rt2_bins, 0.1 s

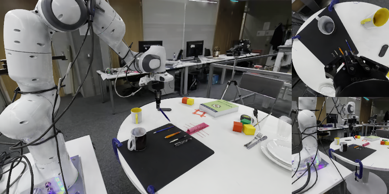R 554 99 204, 0 -1 -100, 50 87 -1, 13. Camera 129 -579 578, 42 83 -36, 88 -47 -3

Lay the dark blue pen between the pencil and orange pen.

0 141 126 117 129 128 150 254
